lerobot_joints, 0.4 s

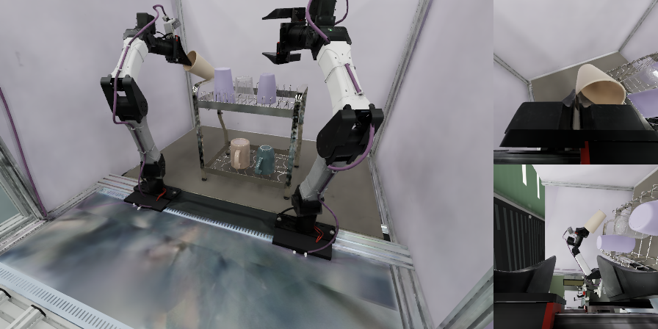R joints 29 67 107 -39 -22 86, 209 -89 572, 63 78 2, 6 -2 -100, 92. L joints 18 76 111 -51 43 7, 333 295 472, 87 -43 -22, -43 -90 7, 5. Camera -578 -304 584, 81 29 -51, 34 -94 0
{"right_j1.pos": 29.3, "right_j2.pos": 66.6, "right_j3.pos": 107.0, "right_j4.pos": -38.7, "right_j5.pos": -21.5, "right_j6.pos": 85.5, "right_grip.pos": 100, "left_j1.pos": 18.3, "left_j2.pos": 76.4, "left_j3.pos": 110.6, "left_j4.pos": -50.8, "left_j5.pos": 43.1, "left_j6.pos": 7.4, "left_grip.pos": 5}

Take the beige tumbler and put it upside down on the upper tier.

{"right_j1.pos": 30.0, "right_j2.pos": 67.6, "right_j3.pos": 106.9, "right_j4.pos": -38.5, "right_j5.pos": -19.7, "right_j6.pos": 88.2, "right_grip.pos": 100, "left_j1.pos": 9.7, "left_j2.pos": 73.7, "left_j3.pos": 111.6, "left_j4.pos": -38.6, "left_j5.pos": 40.9, "left_j6.pos": -3.4, "left_grip.pos": 0}
